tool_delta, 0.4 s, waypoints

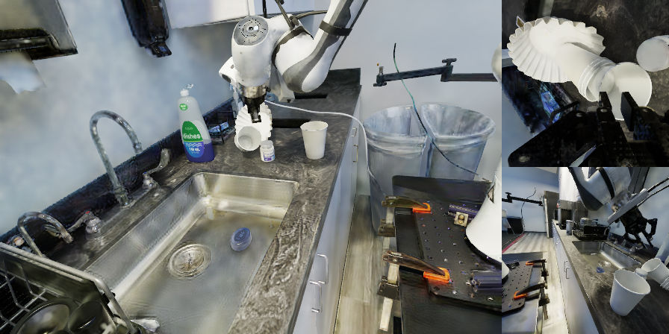R -26 254 829, -7 72 69, 6 70 -71, 18. Camera 569, -6 46 88, 99 14 0

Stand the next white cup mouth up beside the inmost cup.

R484496501512500498499
